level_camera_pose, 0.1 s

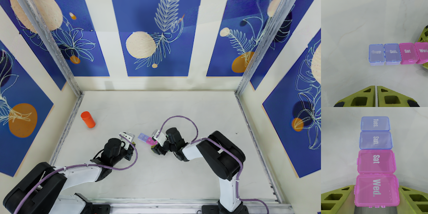R -41 843 410, -71 58 39, 48 1 88, 40. L -160 790 387, 39 55 74, 88 0 -47, 0. Camera 860, -1 78 63, 100 1 0
R490711353429558539548501588040 L460697347539555574588500453000

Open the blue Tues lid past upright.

R490711353430559540549500587035 L461698348540555574588500452000
